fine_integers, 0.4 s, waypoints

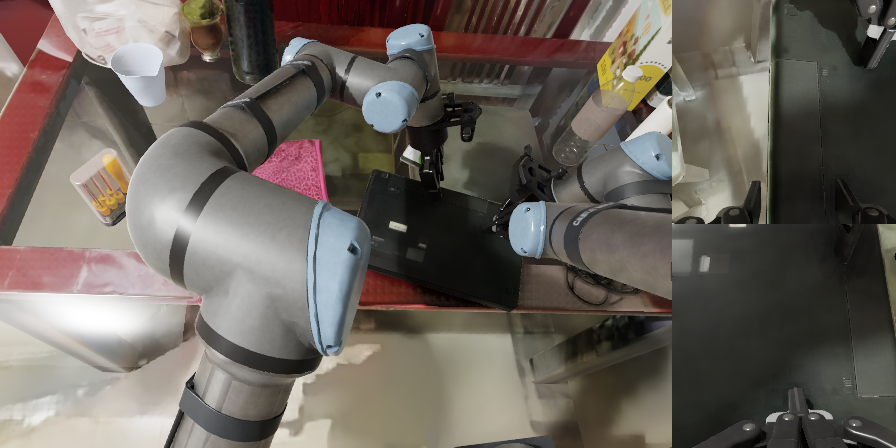R 449 -375 46, 17 39 -90, 92 -39 1, 0. L 557 -294 47, -32 -32 -89, -90 38 18, 53. Camera 67 14 762, 50 -10 -86, -11 -99 6
44887,-37547,4619,-23799,-15752,-5376,0,55732,-29398,4691,15242,-22034,1162,5335

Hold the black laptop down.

44818,-37580,4476,-23881,-15703,-5248,23,55646,-30194,4291,15240,-22014,1130,5340
